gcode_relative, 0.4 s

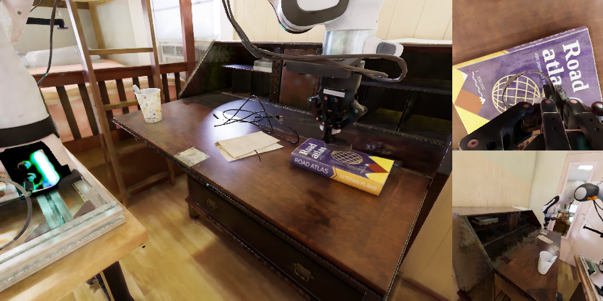R 476 -496 57, -2 -3 -100, 30 95 -4, 4. Camera -31 -639 268, 65 60 -46, 68 -74 -1

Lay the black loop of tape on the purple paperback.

G91 G1 X-0.5 Y-2.6 Z-11.3 A0.1 B-0.1 C-0.1 S0.1
